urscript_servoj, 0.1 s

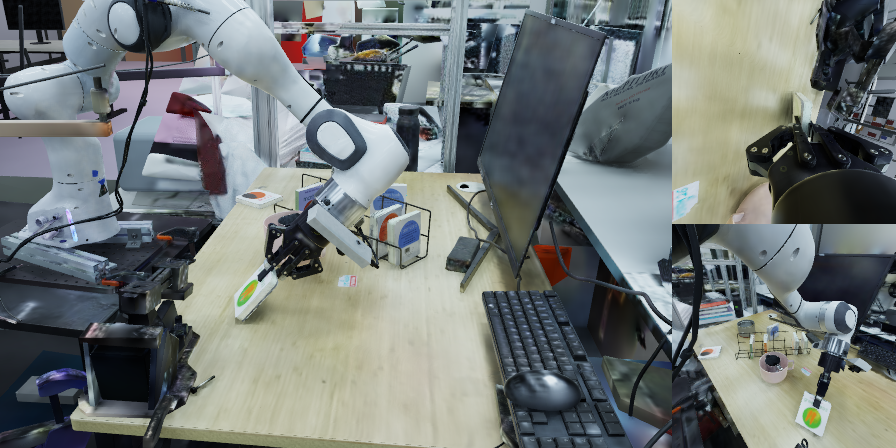R joints -17 47 3 -83 -25 91 -117, 506 -238 68, -66 -26 -71, -66 -26 71, 15. Camera 807 -1153 569, -17 91 -38, 98 18 0
servoj([-0.2885, 0.8248, 0.0596, -1.4455, -0.4439, 1.5827, -2.0388])
rq_move(212)

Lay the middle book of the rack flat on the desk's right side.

servoj([-0.2845, 0.8539, 0.0589, -1.4110, -0.4426, 1.5770, -2.0394])
rq_move(140)
